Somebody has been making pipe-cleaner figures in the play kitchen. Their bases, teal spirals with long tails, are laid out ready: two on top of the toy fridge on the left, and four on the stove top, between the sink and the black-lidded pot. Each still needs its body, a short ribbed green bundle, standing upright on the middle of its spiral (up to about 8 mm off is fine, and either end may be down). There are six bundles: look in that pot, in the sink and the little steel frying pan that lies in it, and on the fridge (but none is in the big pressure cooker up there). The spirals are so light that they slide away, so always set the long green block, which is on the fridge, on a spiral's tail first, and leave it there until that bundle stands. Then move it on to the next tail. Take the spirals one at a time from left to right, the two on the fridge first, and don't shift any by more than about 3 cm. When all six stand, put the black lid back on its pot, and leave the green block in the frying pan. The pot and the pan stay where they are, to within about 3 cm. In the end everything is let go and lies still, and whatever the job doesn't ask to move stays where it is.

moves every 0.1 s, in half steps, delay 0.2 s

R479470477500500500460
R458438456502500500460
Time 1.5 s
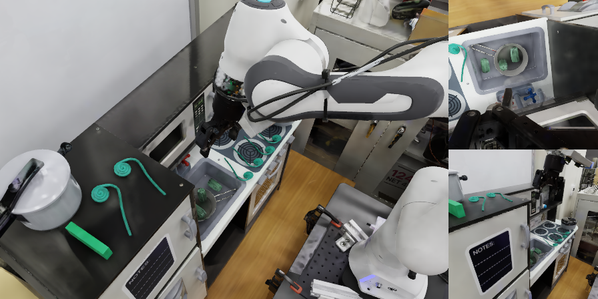C554 R495660365479597488431477432088e619592321

R431418430502500500460
R415410413502500498468
R417424418504500499477
R421440432505500497486
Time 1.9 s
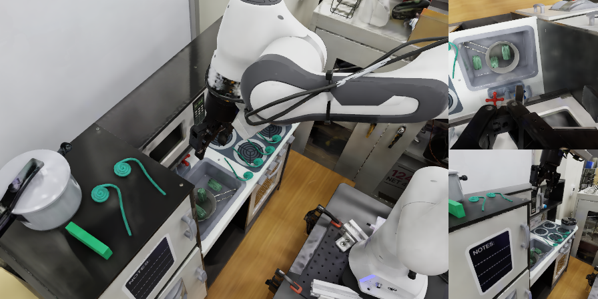C554 R488651356477597489432476431058e617592321

R427452443505500497500
R448468466
R448470466505500497500
R445470462508498497500
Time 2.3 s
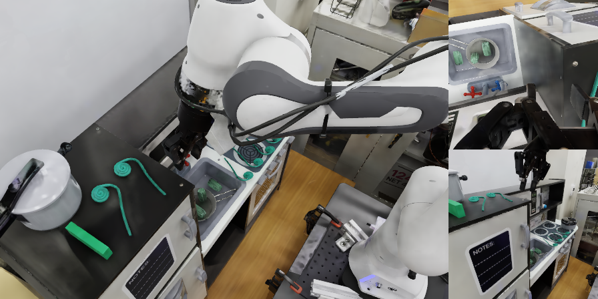C554 R478643345476597491433477429044e611592323

R437466449510498497500
R449472458507498497500
R448474456508498497500
R443474458510498499500
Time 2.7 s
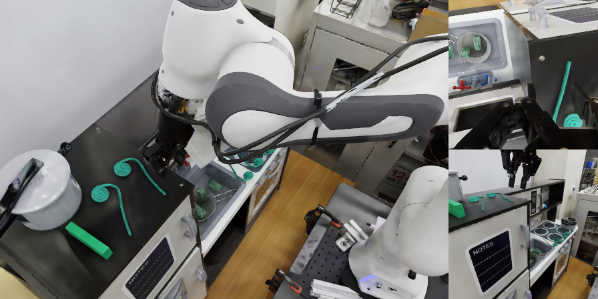C554 R470639337476597495435480427044e605592324

R435472448514496500500
R447478460510498499500
R444478456512498500500
R439478457514496500500
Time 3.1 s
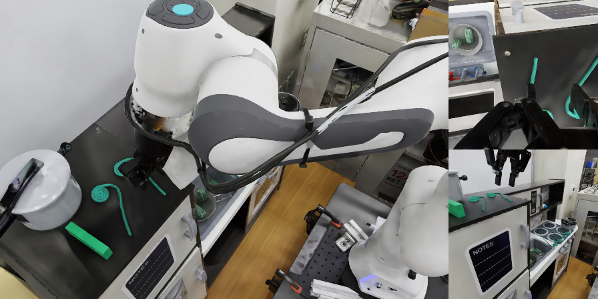C554 R463637330475597500437484424044e599592325

R431476448518494501500
R445482458512496500500
R442482455512496500500
R439482457514496502500
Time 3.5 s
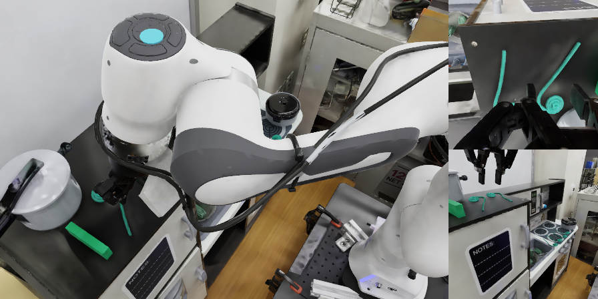C554 R455634322474596507441489420044e591594326

R438480455516496502500
R443484458512496502500
R451494463510498501500
R457500474508500499500
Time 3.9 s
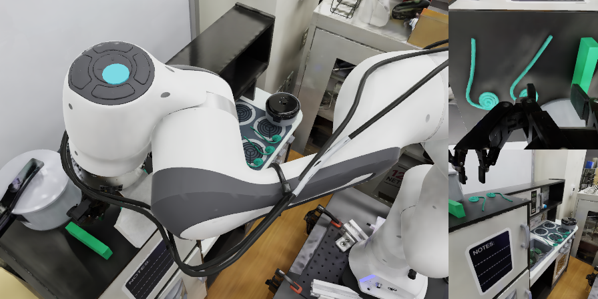C554 R447633315471595513444495417044e583596326

R464504481506500499500
R470504484506500499500
R476502486
R479502489504502501500
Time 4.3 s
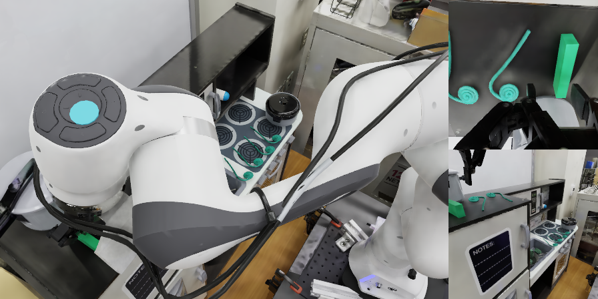C554 R442634311471594516446498416044e577599326

R481500489
R483500490504502501500
R483500490
R489500494
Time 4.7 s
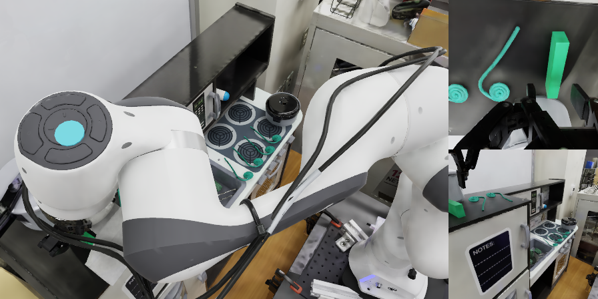C554 R440635309470594518446499416044e574600325

R492498497
R496496501
R497494504
R498494502
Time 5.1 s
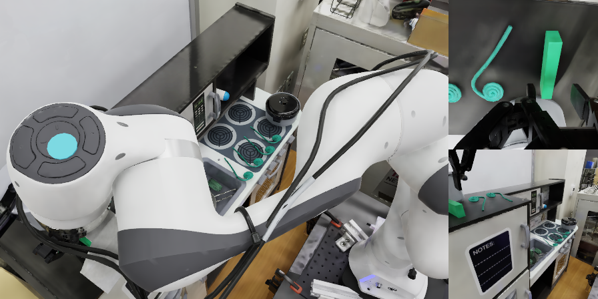C554 R438636307470594518447499415044e573601325

R500494502
R498496502
hold
hold
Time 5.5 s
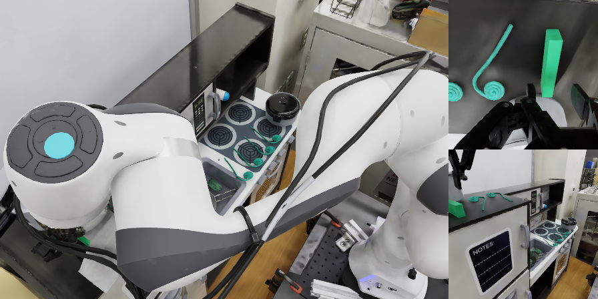C554 R438635308470594519446500416044e572601325

hold
hold
hold
hold
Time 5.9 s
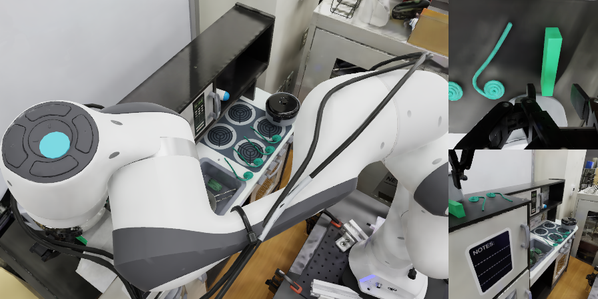C554 R438635308471594519445500416044e571602325

hold
R500512498502498500500
R501524496
R501534496
R500540498
R498538500
R498528502
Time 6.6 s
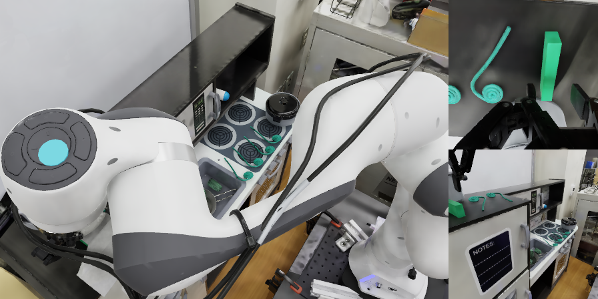C554 R438638307472594519446501416044e571602325

R499524504
R499522506
R501522508
R501524508
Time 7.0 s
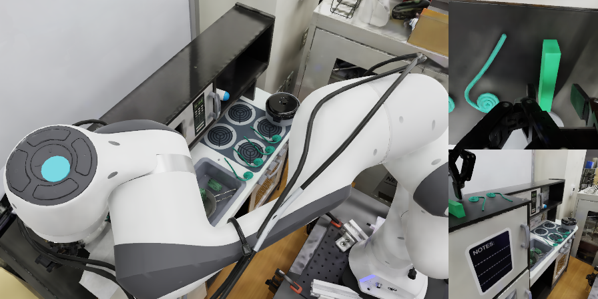C554 R438642306472594519446501416044e571602325

R503522510
R504516513
R504508513
R504504513
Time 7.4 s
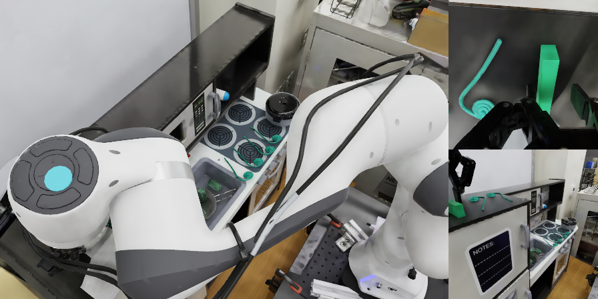C554 R437645306472594519446501416044e571602325

R506502513
R506502513
R508504513
R511506510
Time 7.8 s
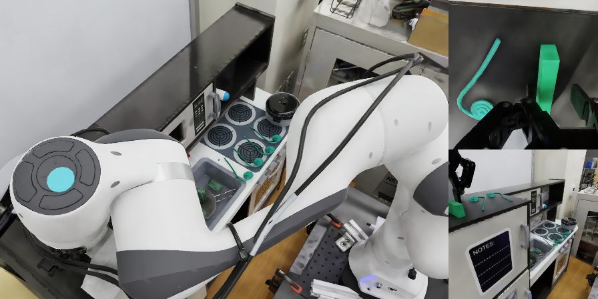C554 R437644306471594519446500416044e572602325

R508508503
R504506499
R503504496
R499502496
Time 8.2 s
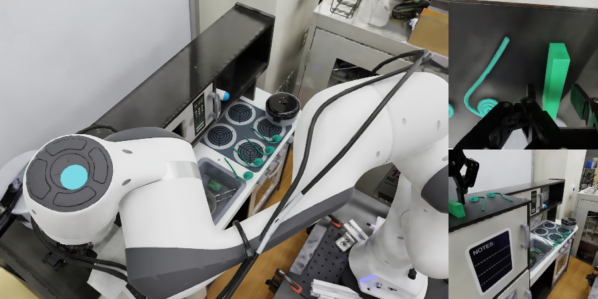C554 R438645308470593520446501416044e574600325

R499500496
R497500495
R497500495
R496500497
hold
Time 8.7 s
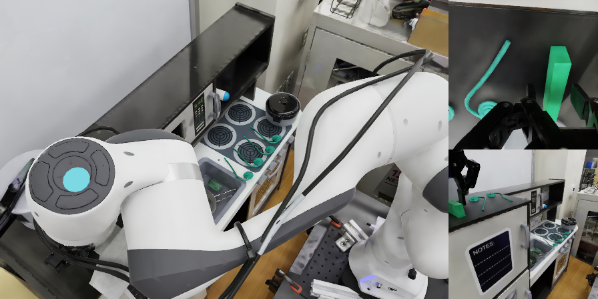C554 R438645308470593520446501416044e574600325

hold
hold
R496498497
R496498497
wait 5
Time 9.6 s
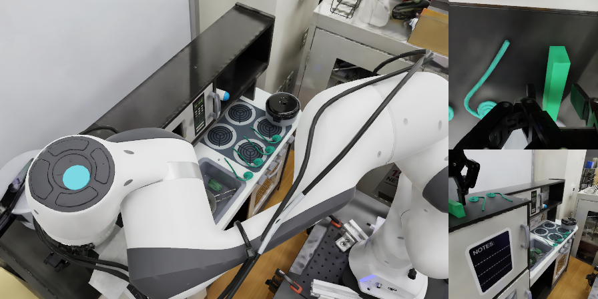C554 R438645308470593520446500416044e574600325

hold
hold
hold
hold
hold
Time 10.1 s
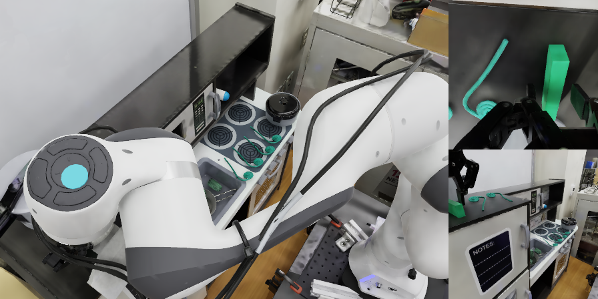C554 R438645307470593519446500416044e574600325

hold
hold
hold
R504500503500498498460
R504500503500498498460
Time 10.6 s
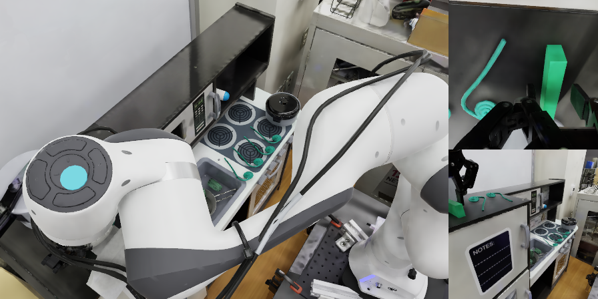C554 R438645307470593519446500416044e574601325

R504500503500498498460
R504500503500498500468
R502500502500500500478
R502500502500500500485
